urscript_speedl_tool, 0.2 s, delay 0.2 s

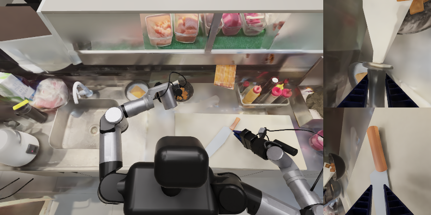R 410 1003 331, -31 65 69, 42 75 -52, 22. L -38 955 585, -13 81 57, 34 58 -74, 30. Camera 1084, -2 89 45, 100 2 0

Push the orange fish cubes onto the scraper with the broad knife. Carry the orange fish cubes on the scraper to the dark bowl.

speedl(in_tool([0.001, -0.015, -0.049, 0.00, 0.02, 0.00]), a=5) # right
rq_move(138) # right
speedl(in_tool([0.017, -0.030, -0.011, 0.09, -0.04, 0.19]), a=5) # left
rq_move(255) # left
